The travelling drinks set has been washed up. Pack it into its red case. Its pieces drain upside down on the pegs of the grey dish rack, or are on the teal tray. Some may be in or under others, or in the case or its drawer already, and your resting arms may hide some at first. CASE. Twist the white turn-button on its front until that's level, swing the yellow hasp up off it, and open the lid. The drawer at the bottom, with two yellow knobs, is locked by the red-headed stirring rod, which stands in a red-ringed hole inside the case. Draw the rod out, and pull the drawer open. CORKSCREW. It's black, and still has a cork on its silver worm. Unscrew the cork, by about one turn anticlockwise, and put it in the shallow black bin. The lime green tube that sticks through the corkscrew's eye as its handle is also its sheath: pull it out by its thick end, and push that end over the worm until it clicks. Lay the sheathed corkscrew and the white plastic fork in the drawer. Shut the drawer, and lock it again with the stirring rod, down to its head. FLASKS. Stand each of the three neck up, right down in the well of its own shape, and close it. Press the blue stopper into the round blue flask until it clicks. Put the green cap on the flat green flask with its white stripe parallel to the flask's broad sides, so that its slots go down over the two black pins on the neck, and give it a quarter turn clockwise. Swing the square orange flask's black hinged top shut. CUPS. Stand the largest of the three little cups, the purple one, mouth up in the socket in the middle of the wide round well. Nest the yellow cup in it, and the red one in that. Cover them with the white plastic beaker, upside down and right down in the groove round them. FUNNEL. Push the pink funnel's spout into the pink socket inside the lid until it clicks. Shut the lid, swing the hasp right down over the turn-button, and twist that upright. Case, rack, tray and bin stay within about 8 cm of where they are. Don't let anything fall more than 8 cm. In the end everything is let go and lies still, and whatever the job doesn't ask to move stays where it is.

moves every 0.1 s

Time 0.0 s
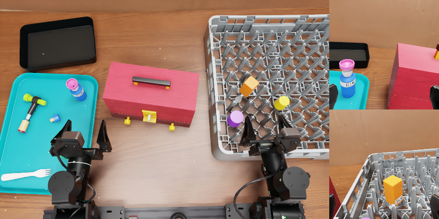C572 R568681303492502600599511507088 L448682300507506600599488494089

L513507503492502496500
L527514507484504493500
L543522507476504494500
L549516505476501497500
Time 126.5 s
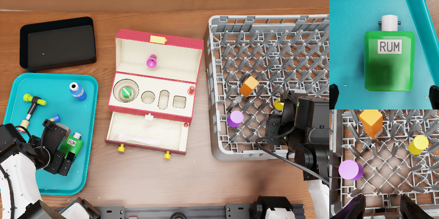C572 R573678299503583555600500495032 L421716285513595529591500459087

L508502498501500497500
L505501499
L502499500
hold
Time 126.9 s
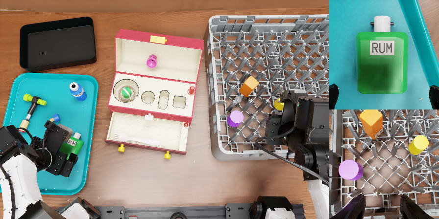C572 R573678299503583555600500495032 L423716285515594530591498458087

hold
hold
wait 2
L499503500
L499506501
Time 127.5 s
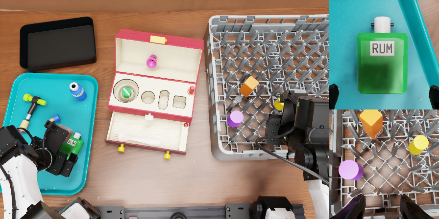C572 R573678299503583555600500495032 L423716285515594530591499458087

L499506501
L500508500
L500510500498499499500
L500510500498499498500
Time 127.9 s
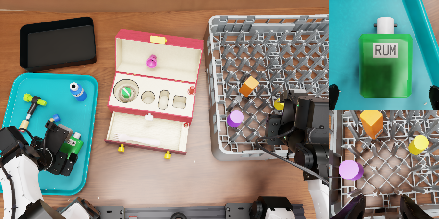C572 R573678299503583555600500495032 L422718286514594531591500459087

L500510499498498498500
L501511500498498498500
L501510500498498498500
L502511500498498498500
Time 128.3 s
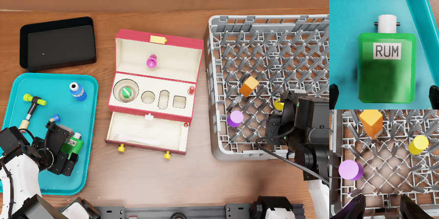C572 R573678299503583555600500495032 L422720286514594531591500460087

L502511500498498498500
L503510499497499498500
L504510500497499498500
L504510501
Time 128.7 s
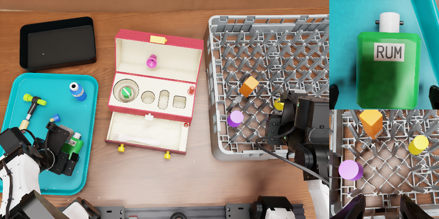C572 R573678299503583555600500495032 L422722286514594531592499461087

L504510500
L504511500498501499500
L502512500
L502511499
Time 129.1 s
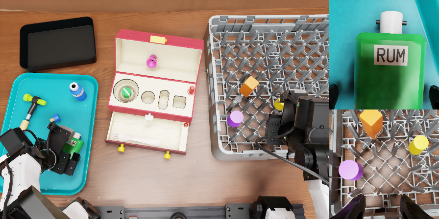C572 R573678299503583555600500495032 L422725287514594532592499462087

L503508498
L502505499
L502504499
L502504499
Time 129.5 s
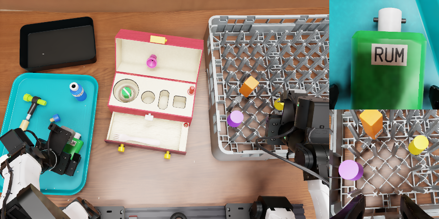C572 R573678299503583555600500495032 L422726286514594531592499462087

L502504500
L502503500
hold
hold
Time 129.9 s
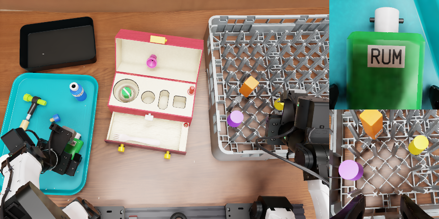C572 R573678299503583555600500495032 L423726286515594530592498461087

L499500500500501501469
L499500499500501501469
L499500499500500501485
L499500499500500501494
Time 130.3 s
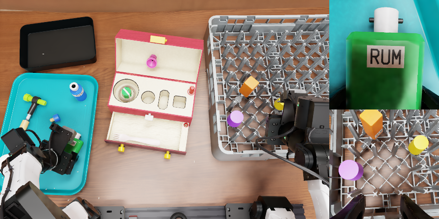C572 R573678299503583555600500495032 L423726286515594530592498461063

L499500499500500501494
L499500499500500501494
L499500499500500501504
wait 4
R483488510501496506520 L496482504501500502500
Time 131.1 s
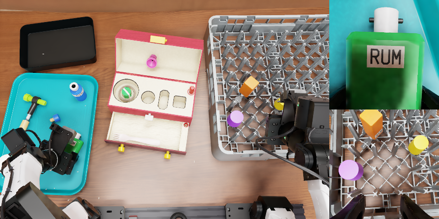C572 R573678299503583555600500495037 L423726286515594530592498461063

R465477520503492512520 L492465508503500504500
R445462525503489519510 L492443512505501504500
R433456524503488524500 L490428519509501504500
R426453517501488527500 L508430538516513500500
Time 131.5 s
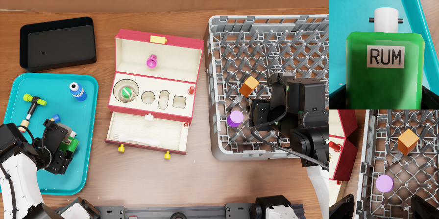C572 R557668308483580557598516508052 L422712286513595529591500459063

R424455510498488528500 L527439553521524495500
R422455503494487527500 L547445560524533489500
R422455498492487527500 L557445559525536486500
R421455492490486527500 L565443553525537484500
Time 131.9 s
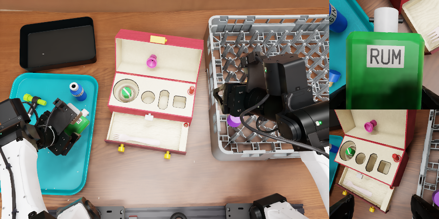C572 R533654311454574550589540522052 L434699301529587540573506432063

R422456486488486526500 L570439547525537483500
R427462481487486523500 L573435539526537482500
R433468479486487520500 L576433532526537481500
R453486487490493514500 L578432521524538480500
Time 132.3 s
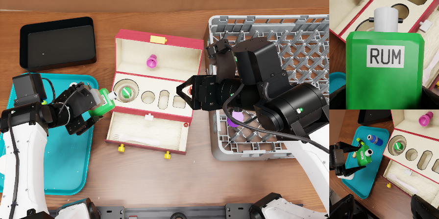C572 R510643306433566534574561529052 L455684313555573541544517412063

R469500496494499509500 L579431514523538479500
R484504500496501504500 L578429504523537478500
R493510498495501500500 L576429496522537478500
R497507499497501500500 L563442491516531480500
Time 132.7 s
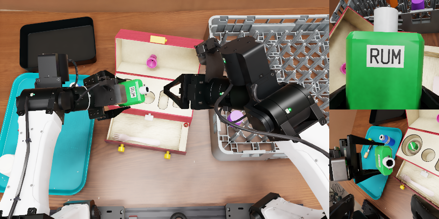C572 R505642306428562533570566528052 L478668314578555529512532406063

R497507500 L550455488510525482500
R498507500 L530470491504515486500
R498506500 L517476495502509489500
R498505500 L510478498502505492500
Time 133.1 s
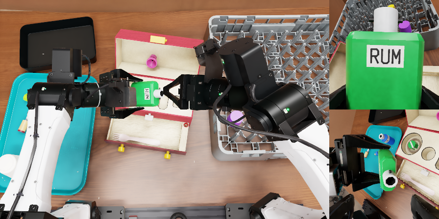C572 R504643306429562532570566527052 L486664312586548520502535406063

R499503500 L508479499502504493500
R499502501 L507480500501504493500
R500502501 L507480500501504493500
L506484499501503494500
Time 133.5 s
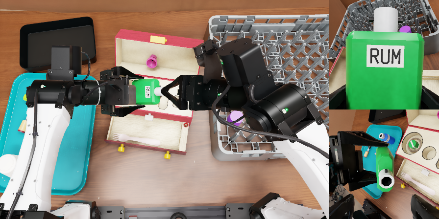C572 R504644306428562532570567527052 L487661312587545518501536407063

L504490498500502496500
L503494498500501497500
L501496500
L500499500
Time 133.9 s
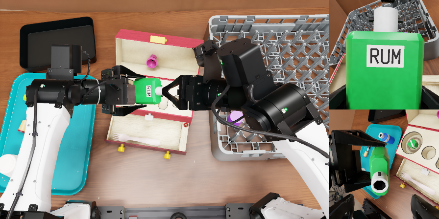C572 R504644306429563531570566526052 L488659312589542517501536407063

hold
hold
R497500501500499500500
R494501502500498500500
R493501502500498501500
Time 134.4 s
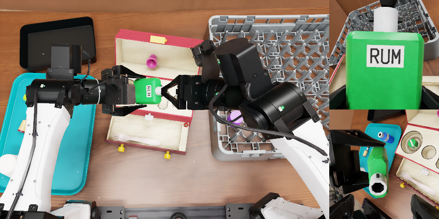C572 R503645307429563531570566526052 L488659312589542517501536407063

R492499501500497502500
R492498499500496502500
R491499498499496502500
R490499498500496503500
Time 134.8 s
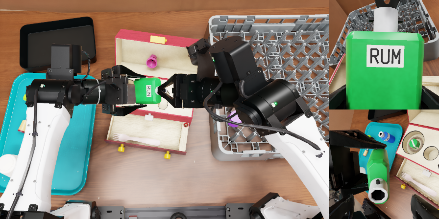C572 R501646308428563529569567527052 L488659312589542517501536407063

R490499499501496503500
R492501498500497502500
R493504498
R493505499
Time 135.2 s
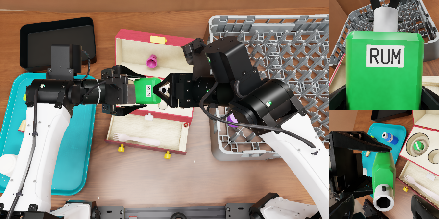C572 R499646308427561529568567529052 L488659312589542517501536407063

R494504500
R494505500499500500500
R494505501
R495506502
